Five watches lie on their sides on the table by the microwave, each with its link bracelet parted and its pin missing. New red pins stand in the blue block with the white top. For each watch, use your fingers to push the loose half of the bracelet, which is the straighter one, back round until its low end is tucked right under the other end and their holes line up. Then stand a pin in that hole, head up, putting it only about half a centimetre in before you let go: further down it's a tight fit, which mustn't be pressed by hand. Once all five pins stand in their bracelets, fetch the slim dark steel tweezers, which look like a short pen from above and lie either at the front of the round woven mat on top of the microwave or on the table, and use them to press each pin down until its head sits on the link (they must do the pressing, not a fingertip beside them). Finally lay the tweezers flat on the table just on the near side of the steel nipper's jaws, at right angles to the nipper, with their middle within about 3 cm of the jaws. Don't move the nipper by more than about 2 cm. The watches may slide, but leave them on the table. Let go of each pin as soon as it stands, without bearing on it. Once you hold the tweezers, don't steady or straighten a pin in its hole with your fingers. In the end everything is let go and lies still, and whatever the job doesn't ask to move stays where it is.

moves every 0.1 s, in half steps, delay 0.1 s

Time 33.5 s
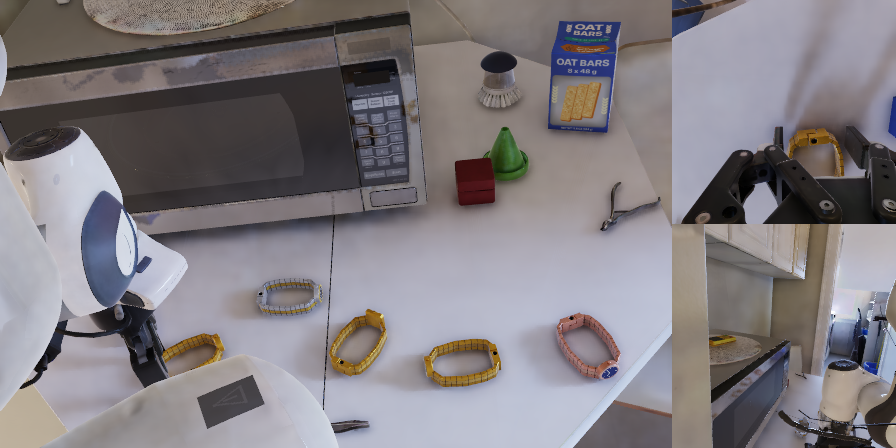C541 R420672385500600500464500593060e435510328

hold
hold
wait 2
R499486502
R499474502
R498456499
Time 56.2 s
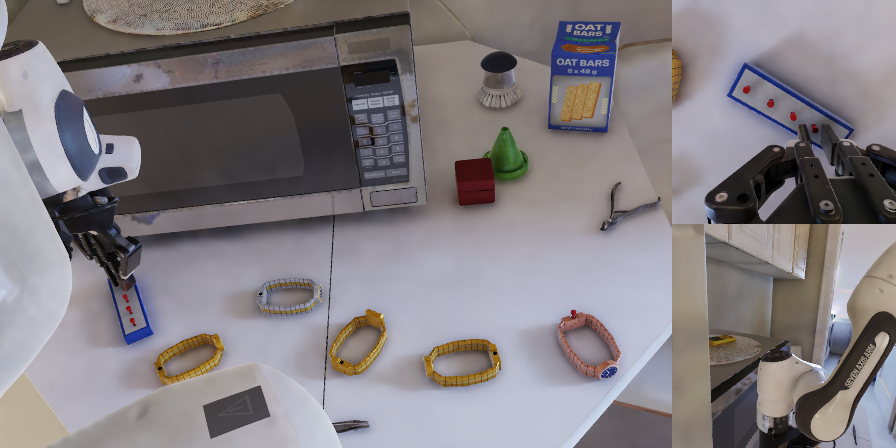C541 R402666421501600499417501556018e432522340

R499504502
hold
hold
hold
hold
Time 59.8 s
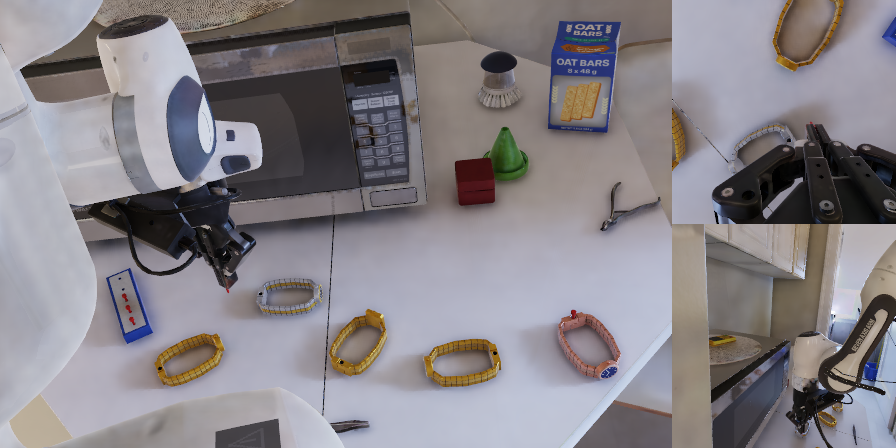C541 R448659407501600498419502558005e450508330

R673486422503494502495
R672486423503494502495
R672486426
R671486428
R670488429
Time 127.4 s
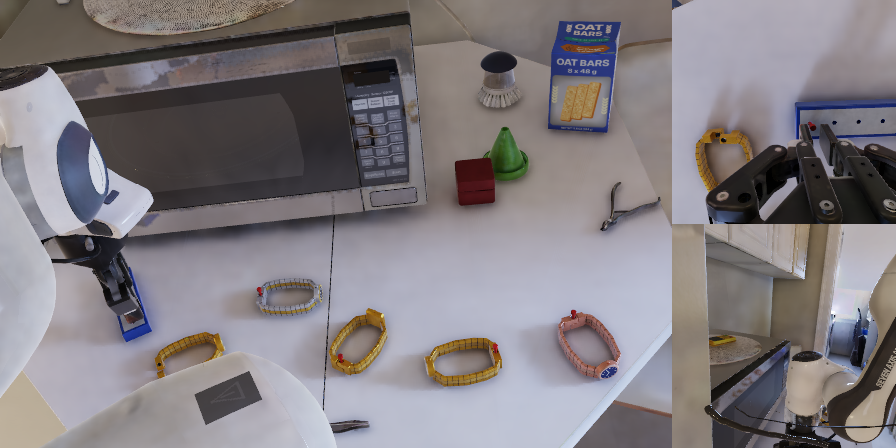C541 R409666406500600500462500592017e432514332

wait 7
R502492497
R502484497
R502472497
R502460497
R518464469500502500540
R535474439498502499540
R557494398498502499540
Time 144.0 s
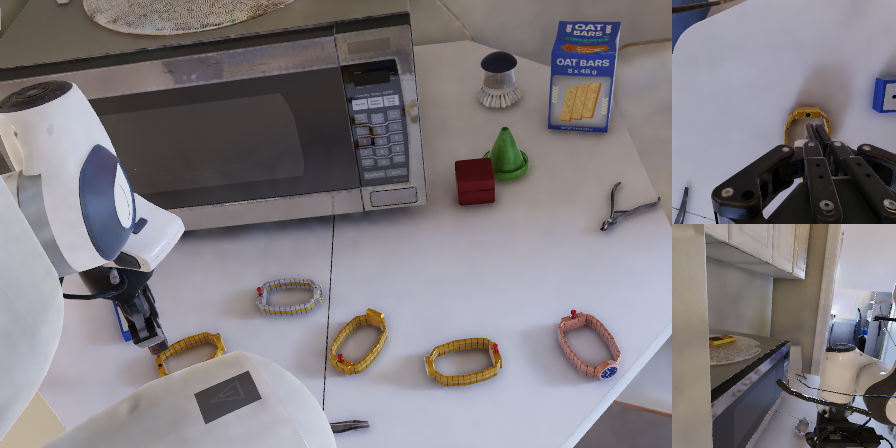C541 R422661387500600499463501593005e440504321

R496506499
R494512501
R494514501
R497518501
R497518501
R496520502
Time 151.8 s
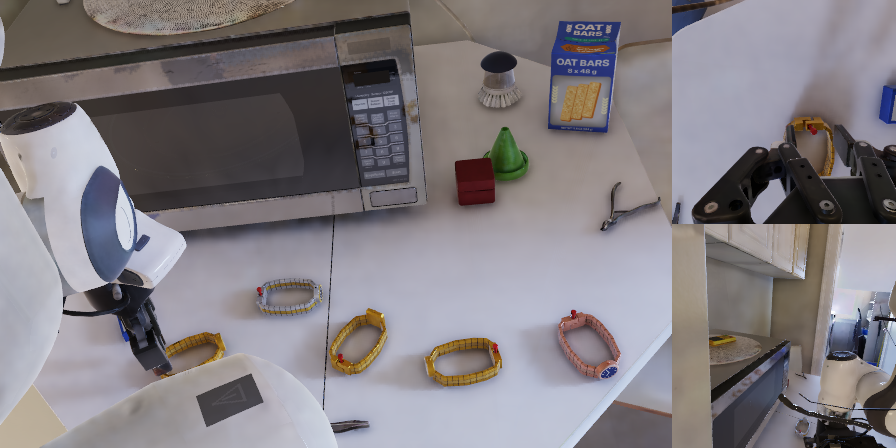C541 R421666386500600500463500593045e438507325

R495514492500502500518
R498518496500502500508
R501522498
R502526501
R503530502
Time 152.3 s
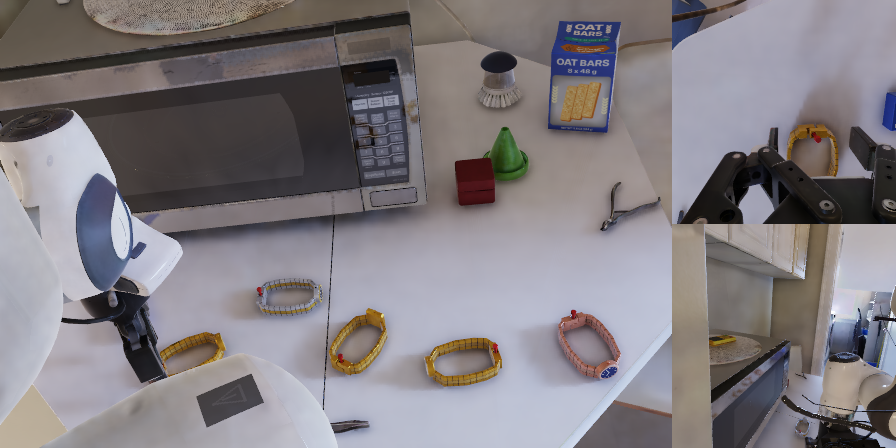C541 R420667385499600500464499593068e437507325

R503530502
R502530504
R502526504
R501520506
R502518508
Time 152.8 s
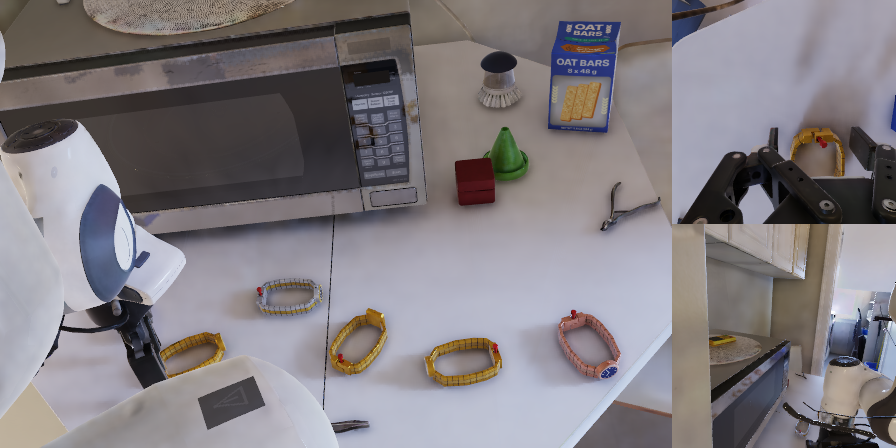C541 R420669384499600500464499593068e436508327

R502514508
R500514507
R500514507
R500514507
R500512507
R498508506
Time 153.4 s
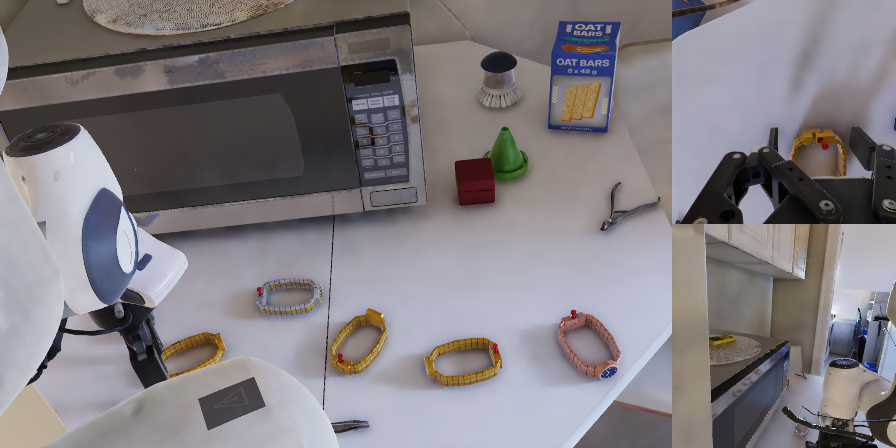C541 R420671385500600500463500593068e436509328

R499504504
hold
hold
R499496497
R499496497
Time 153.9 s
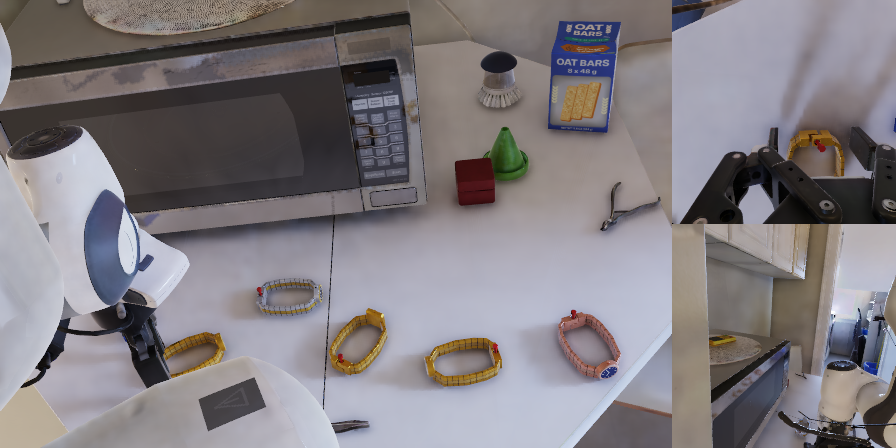C541 R420672386500600500463500593068e435510329

R499496497
R499496497
R499496497
R499496497
R501496498
R501496498500500500485
R501496498500500500485
R501496498500500500489
R501496498
R501496498
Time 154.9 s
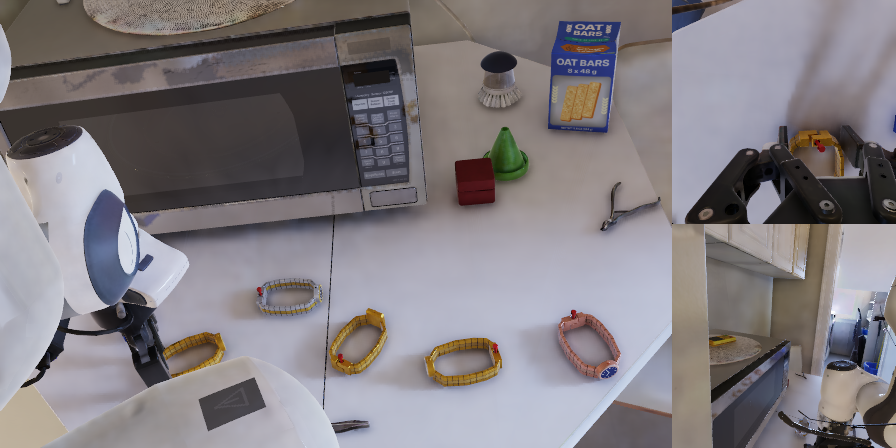C541 R420672386500600500463500593053e435510329

R501498496
R501498496
R501500496
R502500497
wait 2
R500498500498500499483
R500498500498500499483
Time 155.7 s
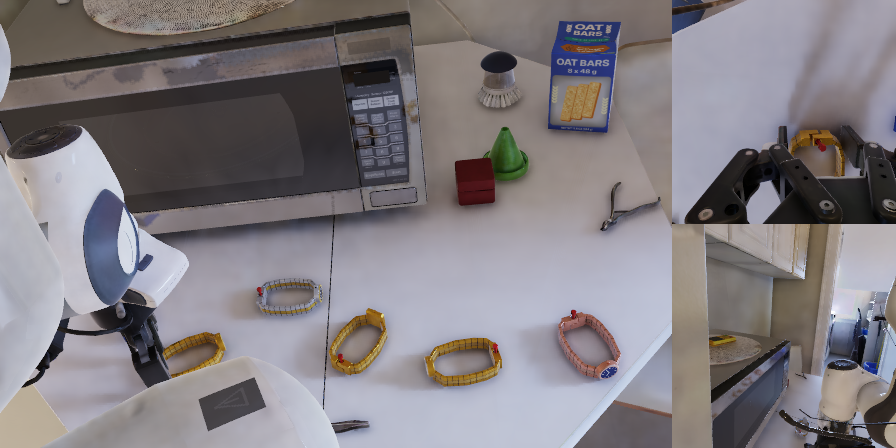C541 R420671385500600500463500593050e436510329

R500500500498500499486
R501500498498500499492
R500500500498500499516
R500500500498500499516
R500500500500500500515
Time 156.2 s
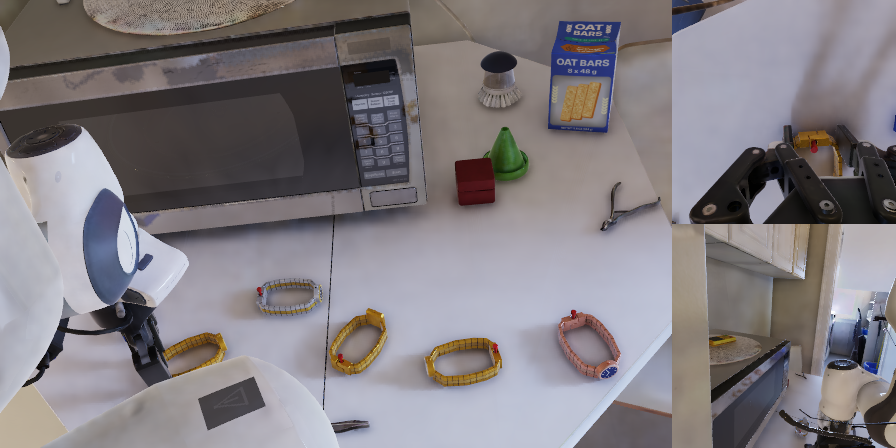C541 R420671385500600500463500593054e436510328

R499500502500500500506
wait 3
R499488502
R499476502
R499458502
R500446500
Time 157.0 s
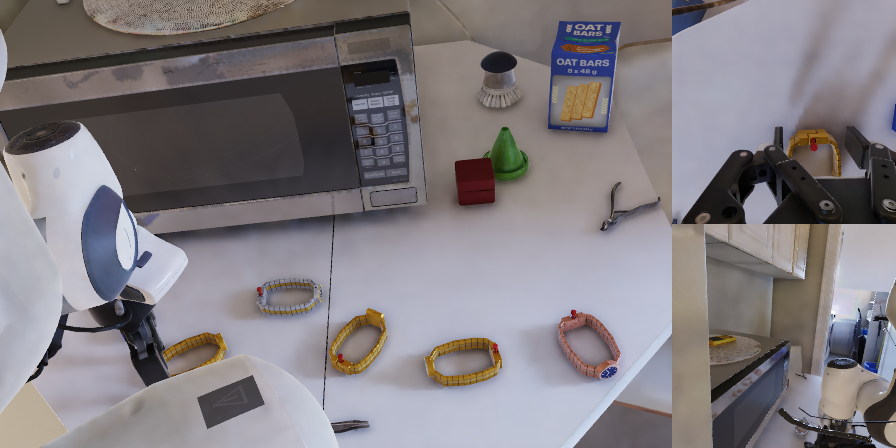C541 R420669386500600500463500593060e437508326

R523442486500508500474
R546442473500516500474
R590456449500520500477
R620470433500524500488
R642482421500524500500
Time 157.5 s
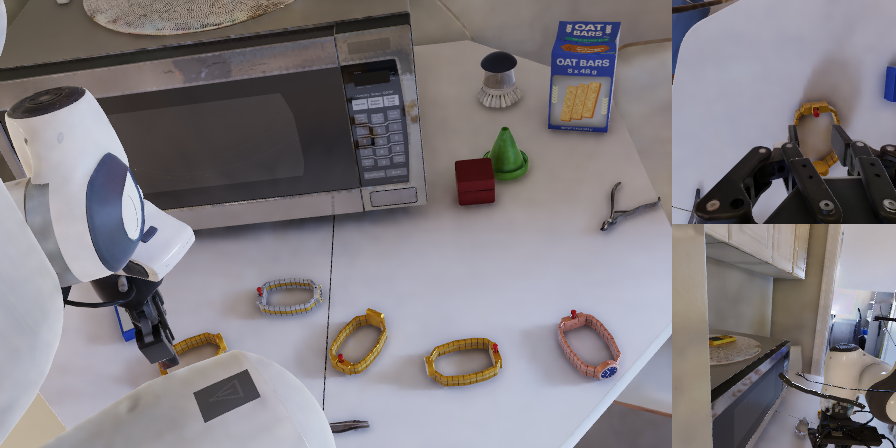C541 R430661383500600499471501596034e443503319

R652488420503524499500
R656490422506522502500
R656490425506522502500
R648490430509520501500
R642490435509520501500
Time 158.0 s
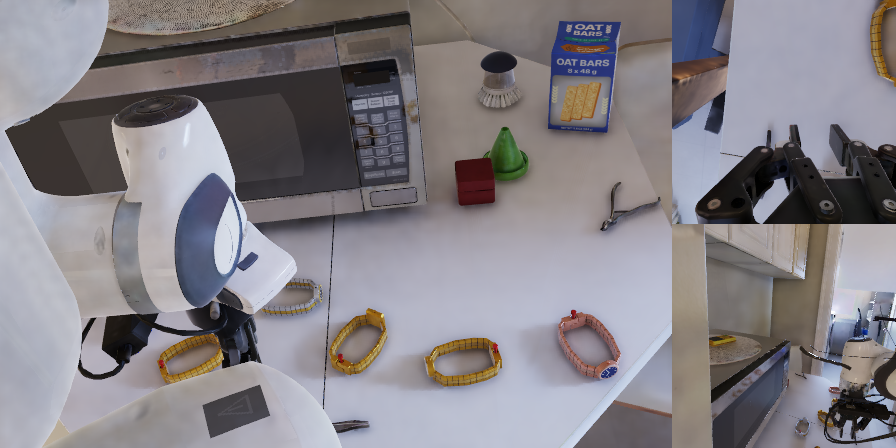C541 R459661368501600496488504599034e454498313

R614490450509520501500
R592490462509520501500
R554490483507514500500
R529492495508506498500
R512494503508502498500
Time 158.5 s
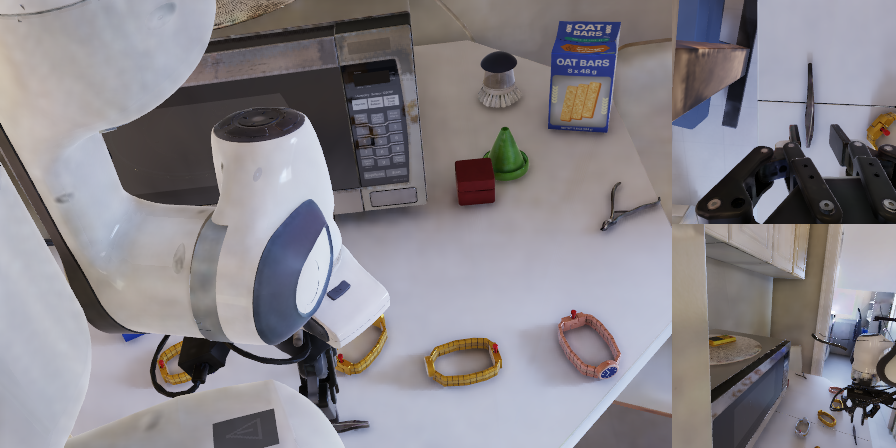C541 R474660360499600497499503600034e461496308

R506496506508502498500
R507498507507502497500
R507498507507502497500
R506498506506502499500
R505498503
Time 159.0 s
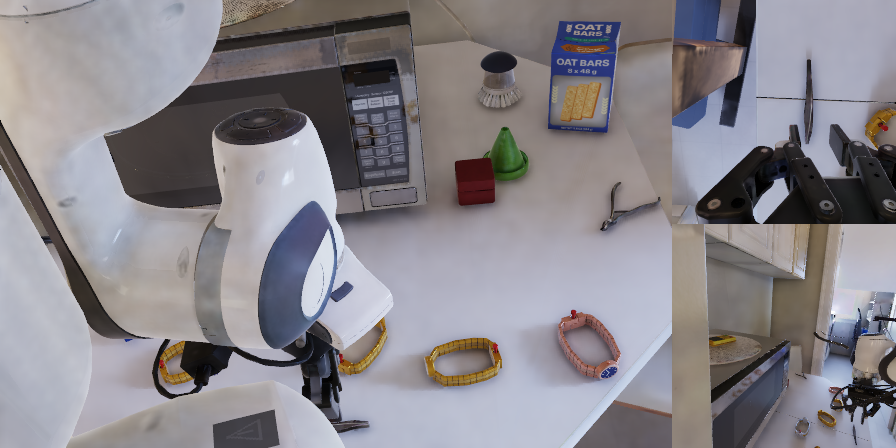C541 R475659360500600499499501600034e462496307

hold
hold
hold
hold
hold
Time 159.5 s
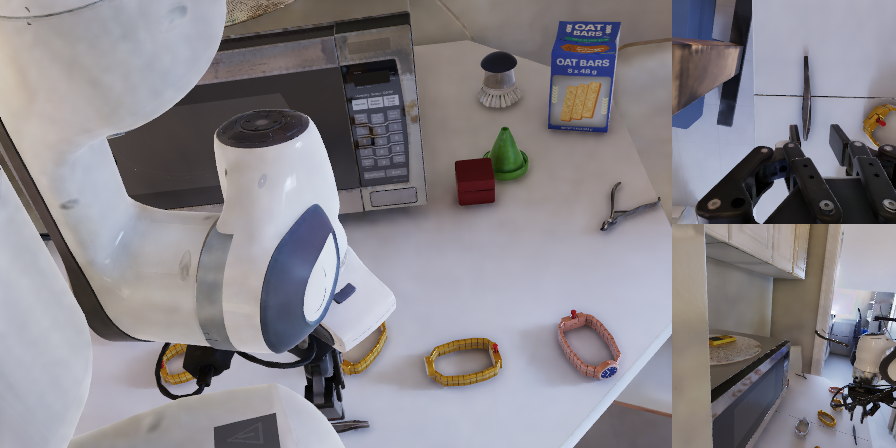C541 R475659360500600500500500600034e462496307

hold
hold
hold
R500520500500498500500
R500540500500496500500
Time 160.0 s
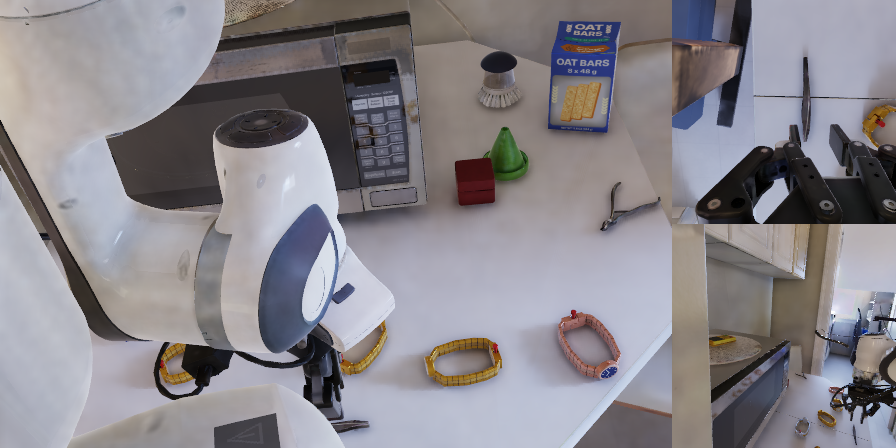C541 R475659360499600500501500600034e462497309

R500556500498494499492
R507568497496494495492
R511564502494494494494
R510556507495496497500
R508544510
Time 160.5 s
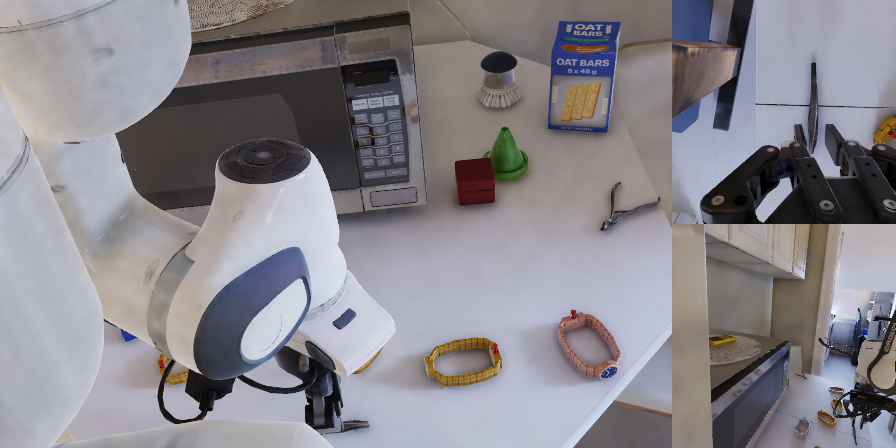C541 R475666359500600501499499600025e460500317

R504536512
R502530511
R501526510
R499524509
R499522509
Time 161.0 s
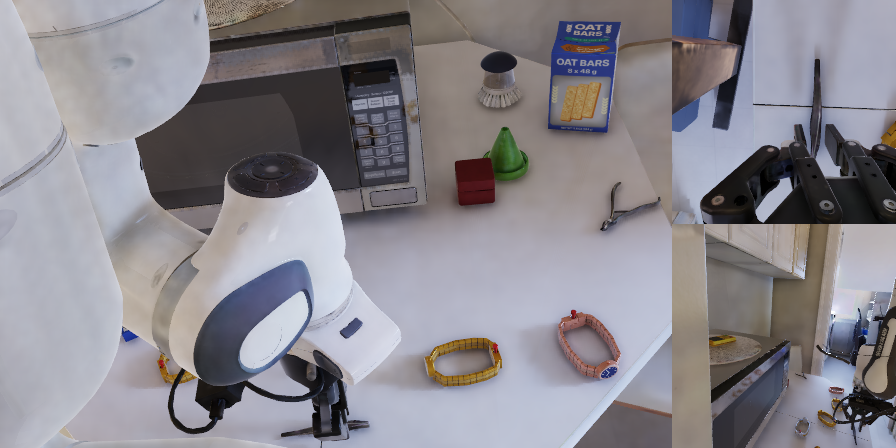C541 R475669359500600501498499600025e461502322

R499520509
R499518509
R498516506
R498516506
R498514506
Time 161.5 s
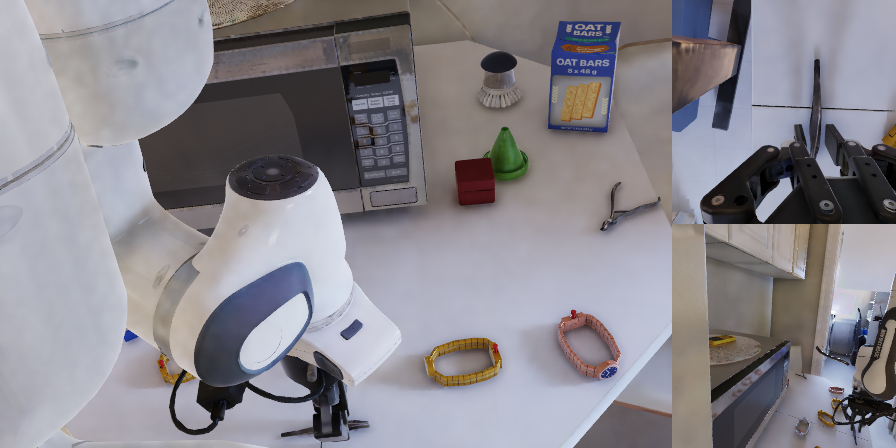C541 R475670360500600501498499600025e462503324

R499512504
R501508503
hold
hold
hold
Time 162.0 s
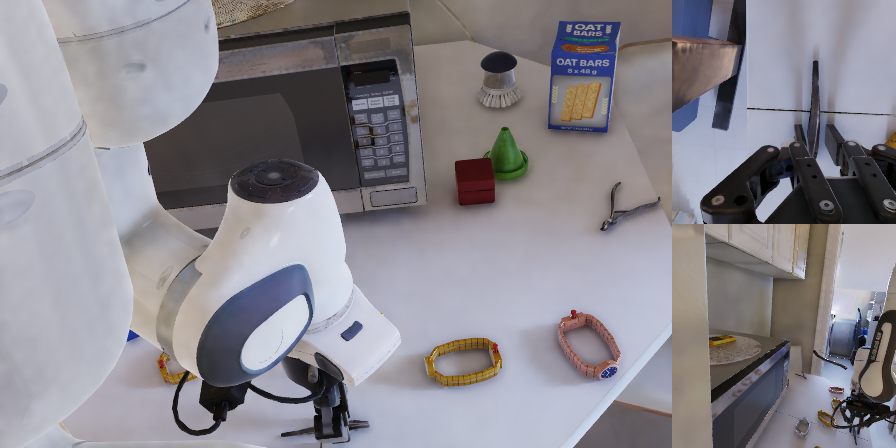C541 R475672360500600500498500600025e462505326

hold
R500498500500500500474
R500498500500500500474
R501498498500500500478
R499498497500500500488
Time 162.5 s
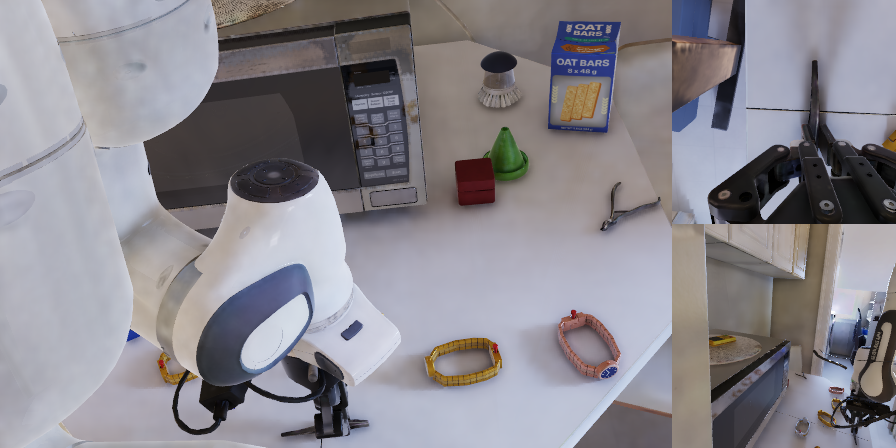C541 R475671361500600500498500600010e461504326

R499498497500500500490
R499498497500500500490
R499498497500500500490
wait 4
R499488497
R499478497
R498454499
R493430500
R470424506499474504490
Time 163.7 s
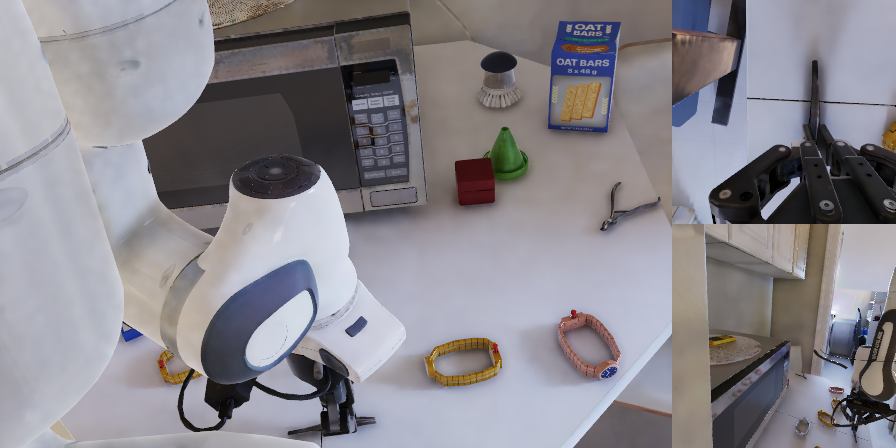C541 R478669361503600500497500600010e460503322

R443426511498448506490
R410442520500428507490
R393458528498420506490
R381476540497414505490
R380486549496410502490
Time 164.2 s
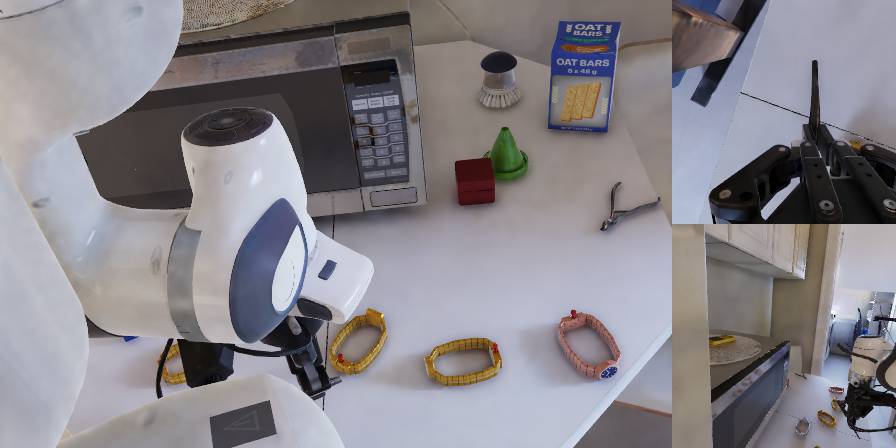C541 R465659366501600501456499590010e457497311

R381494558497408501490
R381498566496408499490
R385504566497408498490
R384508568495408497490
R384512568495408497490
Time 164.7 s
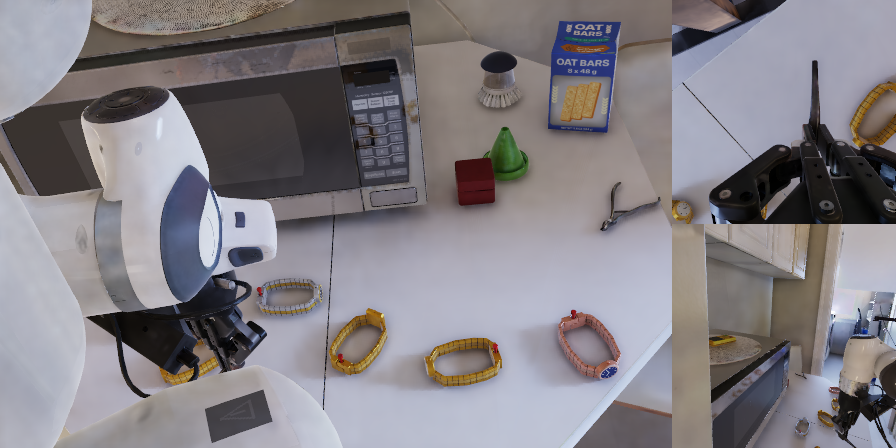C541 R443657377499600503414497550010e451498313

R384514568493406496490
R395520566494406494490
R406528560496406495490
R428534549496406495490
R447538537496406495490
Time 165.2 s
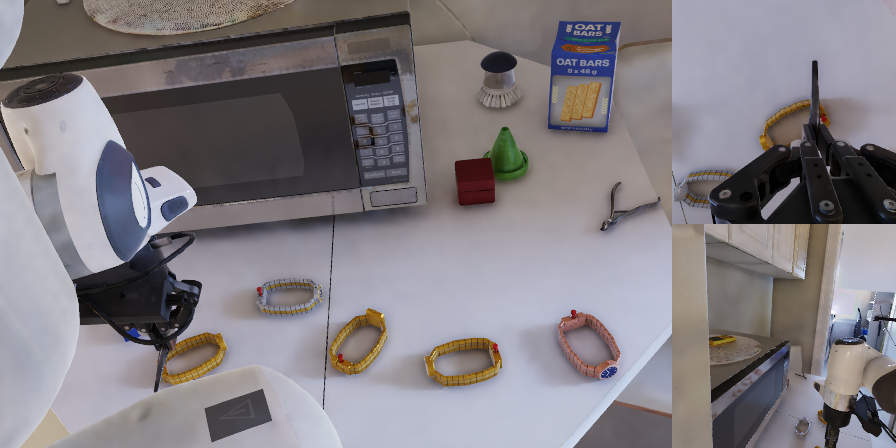C541 R422658387498600502400498494010e445502319

R474532526496434495490
R490522520495460497490
R498514513495482497490
R499508509497490498490
R498504506497494498490
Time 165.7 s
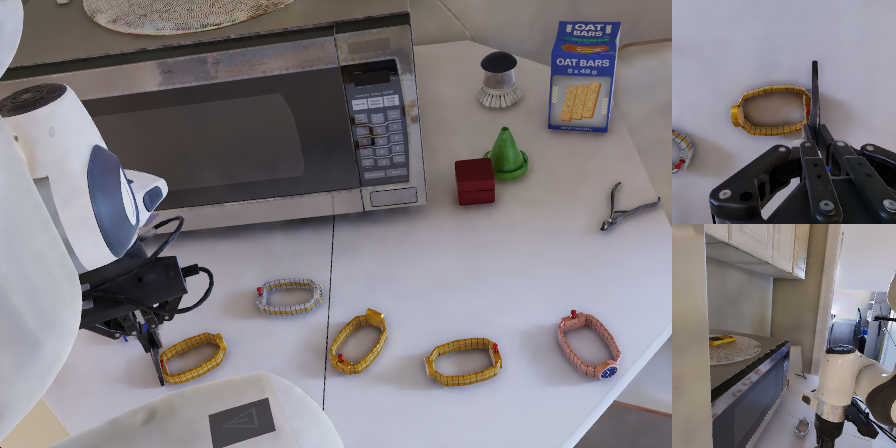C541 R419662390499600501406499467010e443505324

R497504505497496498490
R499504504
R499504504
hold
hold
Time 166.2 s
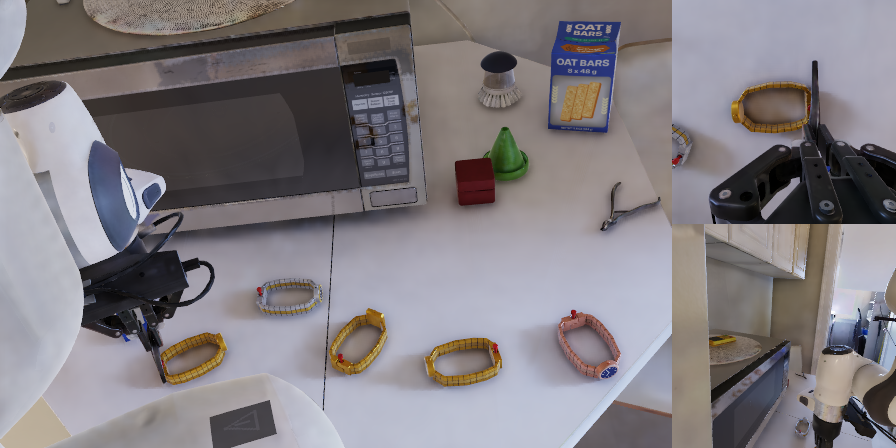C541 R419662390500600500406500465010e443506325

hold
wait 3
R499506497
R500514500
R500518500
R500520500
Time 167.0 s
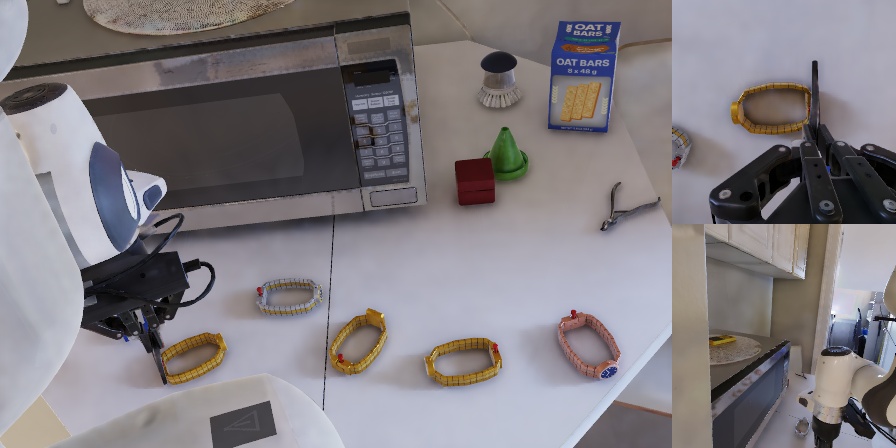C541 R419664390500600499406500465010e442506326

R498520503
R497518505
R496518507
R498518506
R498520506
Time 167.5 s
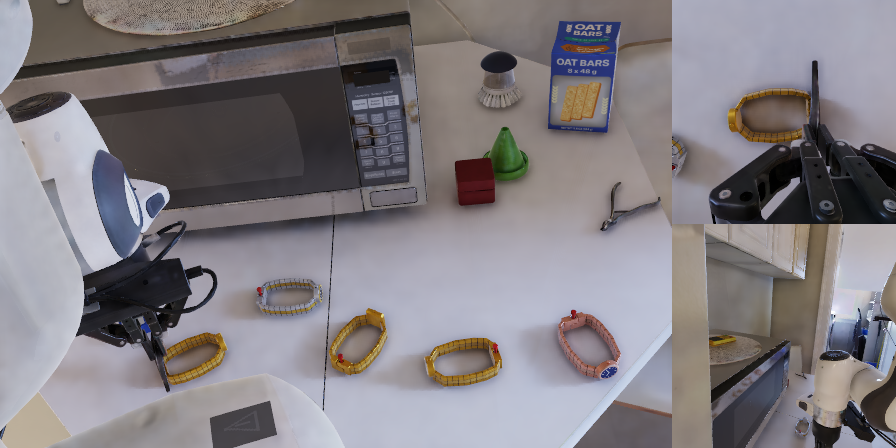C541 R419666389500600498406500465010e442508328

R499520504
R498516506
R498514506
R498514506
R498514506
R498514506
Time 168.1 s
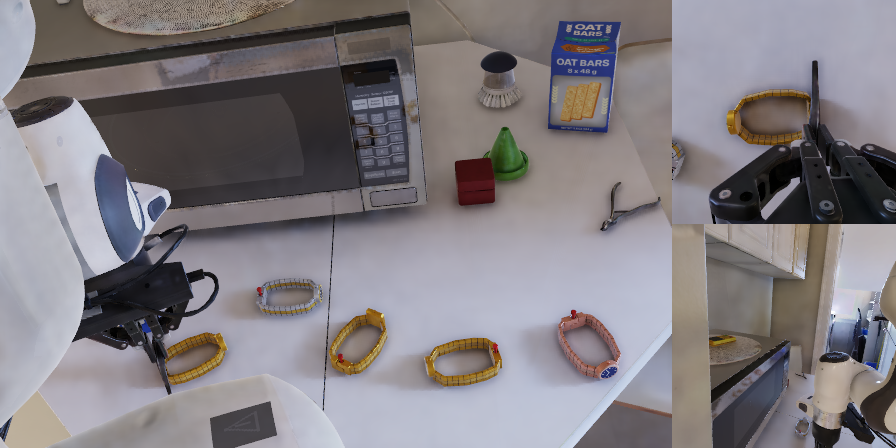C541 R419667389500600498406500465010e442508329

R499514502
R500514500
R499514497
R501516496
R501514496
R501514496
R501514496
R501514496
R499504497
R499494497
R499478497
R499460497
R524448518500512500490
R548438536500522500490
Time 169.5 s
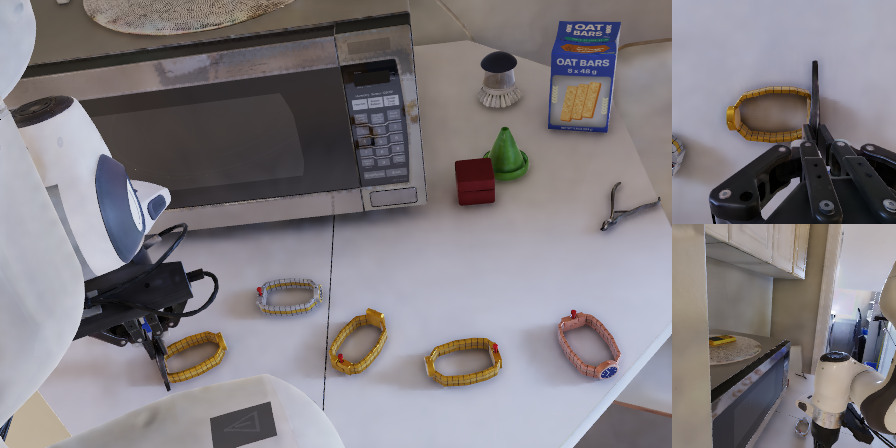C541 R419666391499600500406500466010e443508329

R590442568498532499490
R620454590498536499490
R634470602497538501490
R634486606497538501490
R605508588496536502490
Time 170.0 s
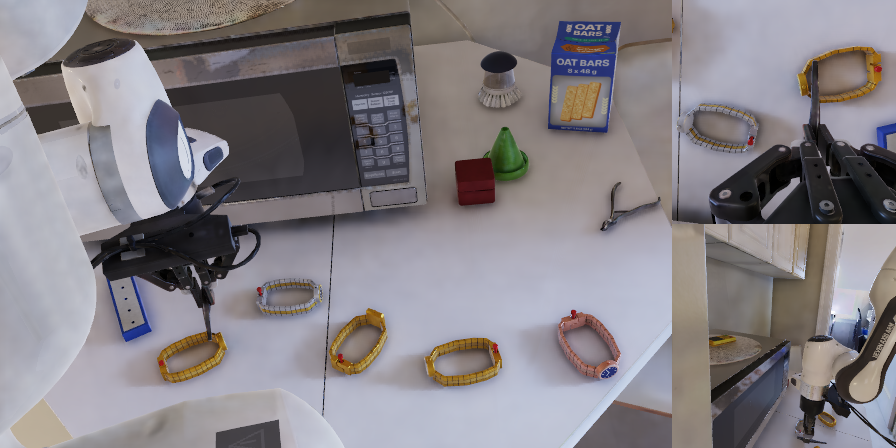C541 R437660405501600502401501486010e448507330

R576526571496536502490
R537524543496524502490
R509516523494514501490
R495502508496506502490
R489492502
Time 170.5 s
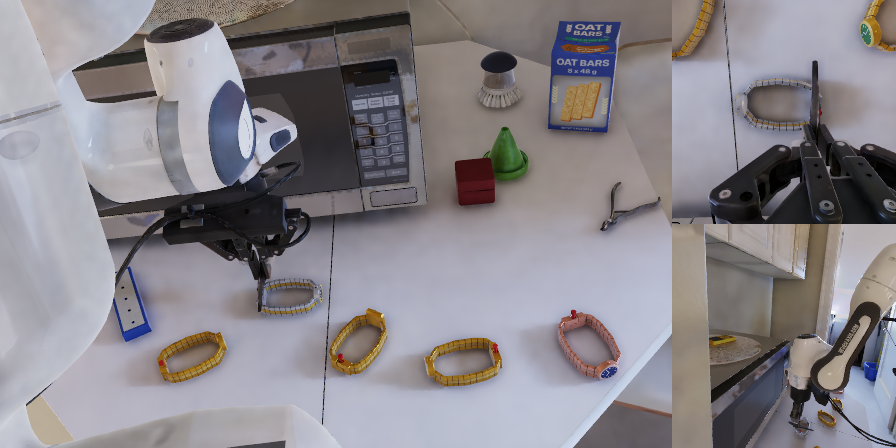C541 R451664416501600501400501502010e451513337

R489486498
R489484498
R491486496
R495488497
R499488494
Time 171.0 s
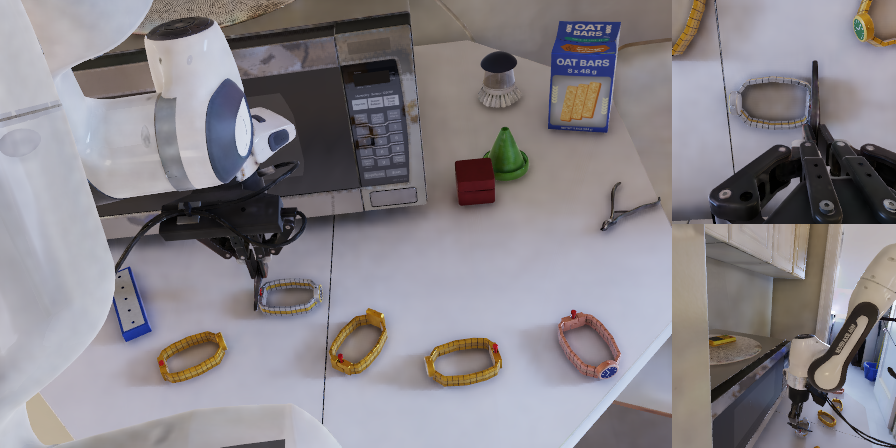C541 R449664416500600500400500504010e451513337

R503490495
R505494496
R503498495
R503500495
R502502494
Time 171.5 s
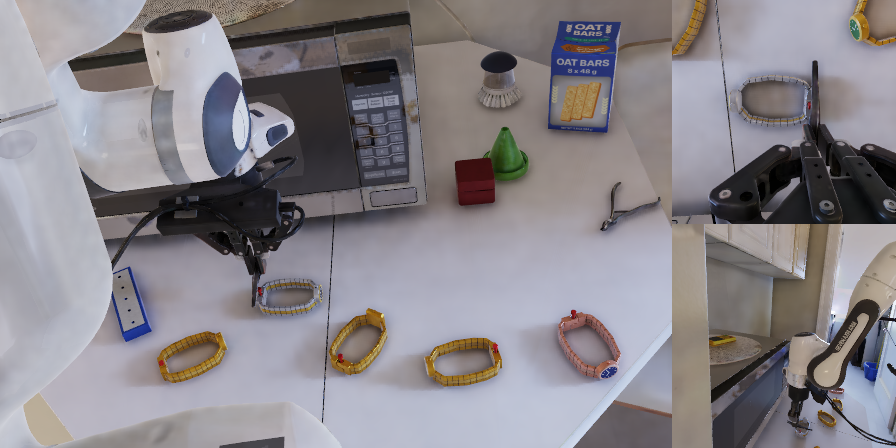C541 R450662417500600500400500504010e451512337

R501502496
hold
hold
hold
hold
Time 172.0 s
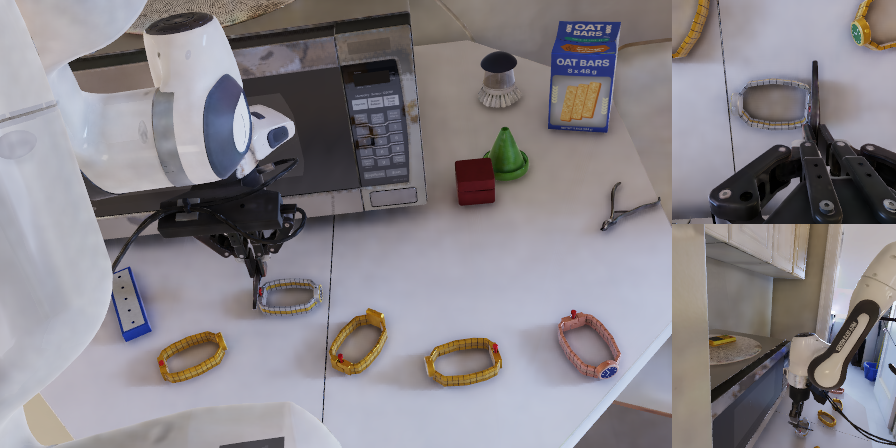C541 R450662416500600500400500503010e451512337

hold
R499508502
R499514502
R501518503
R499522504
R500526507
R499530509
R499532509
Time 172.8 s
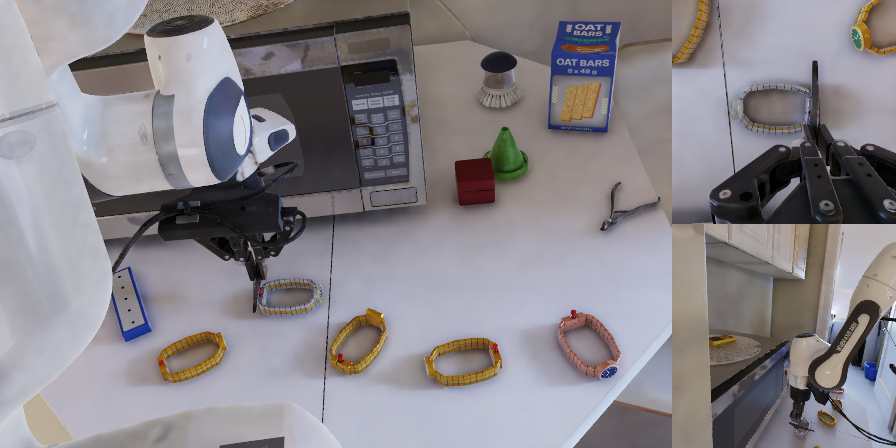C541 R450663415500600499400500504010e451512337

R499534509
R499534509
R498532511
R498528511
R498524511
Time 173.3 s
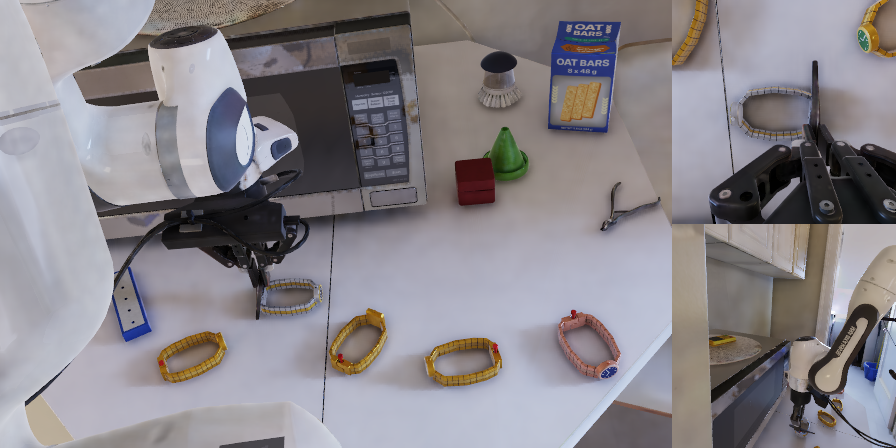C541 R450666414500600499400500504010e450514338

R497520512
R497518512
R497518512
R498518511
R499516509
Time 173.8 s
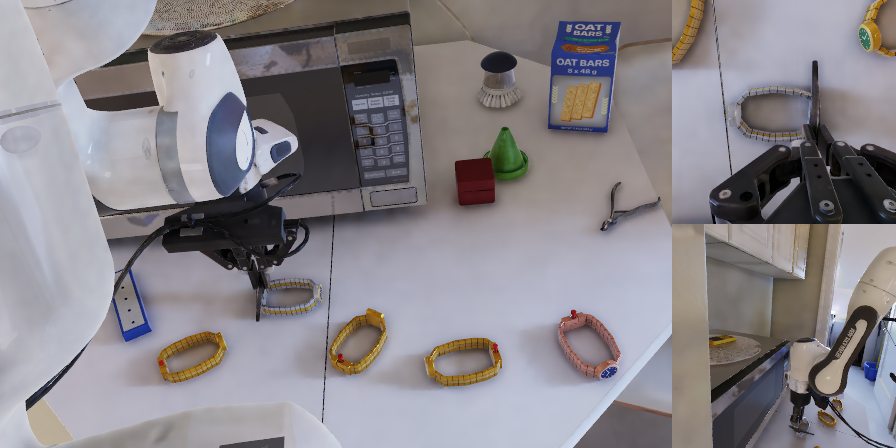C541 R450667415500600500400500503010e450514339

R500516507
R501516506
R499516504
R501516503
R502516501
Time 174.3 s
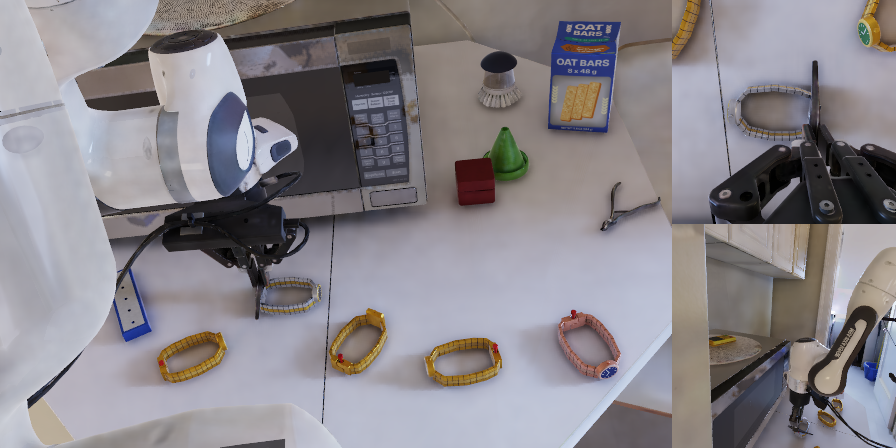C541 R450667415499600501400499503010e451514339

R502514501
R502516501
R503516499
R501516498
R501514498
R501504498
R500494500
R500478500
R500460500
R521448475498504499490
R542438451498508499490
R578440405497512498490
R605448368496514499490
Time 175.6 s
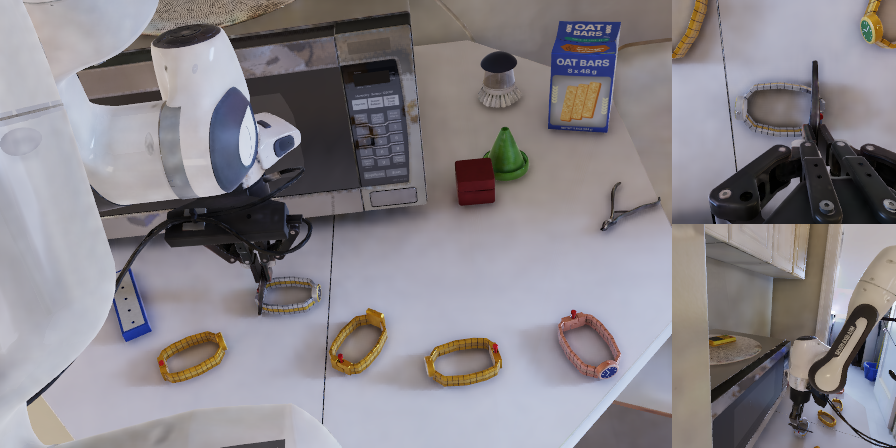C541 R452665415500600501400500505010e452513337

R618458348497514501490
R620466342500514500490
R594478363502514501490
R568488389502514501490
R532486428503508502490
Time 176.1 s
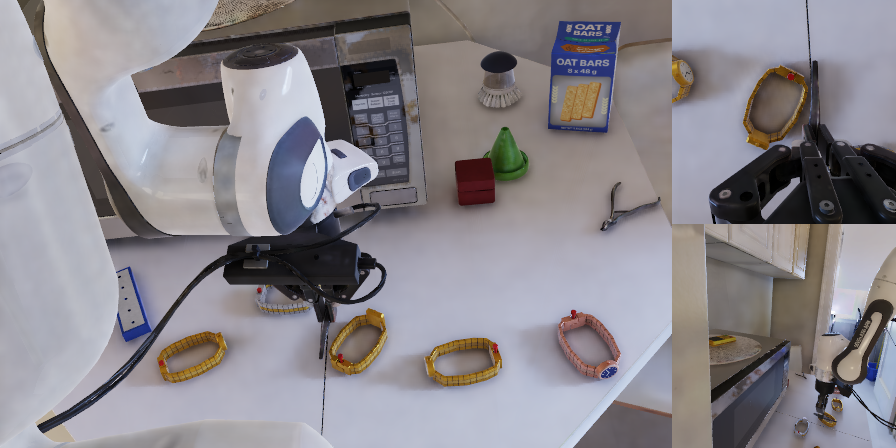C541 R474664392501600499401501515010e459506329

R510482459
R497476479
R493474488
R492474490
R494476491
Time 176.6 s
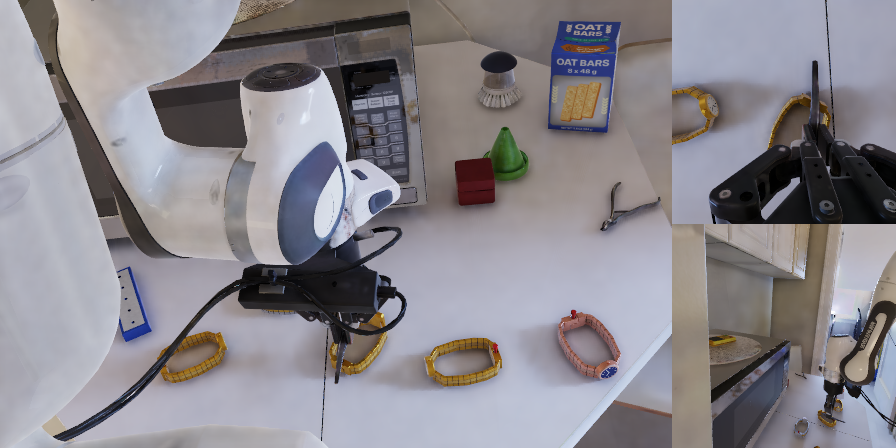C541 R477664386501600499402501518010e461504326

R495482492
R496488495
R499496497
hold
R500506500
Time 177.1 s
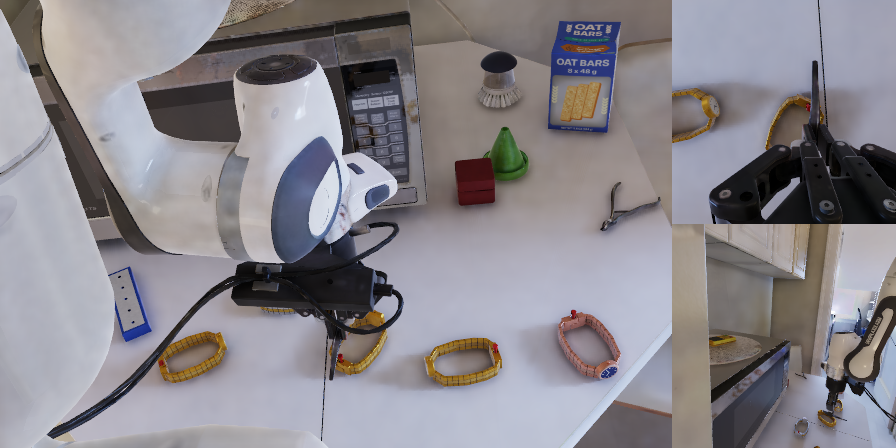C541 R476661385500600501402500518010e461502322

R502506501
R502506501
R502506501
R502506501
R502506501
R502504504
R502504504
R501502506
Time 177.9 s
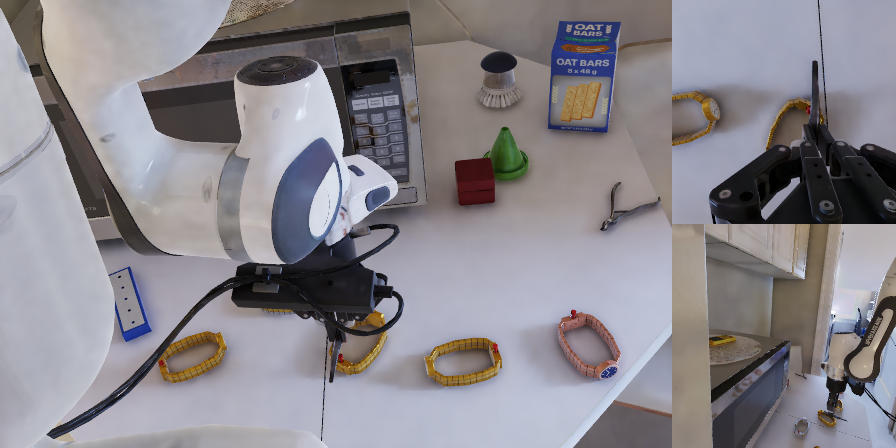C541 R476661385500600500402500518010e461502322

R501502506
hold
hold
hold
hold
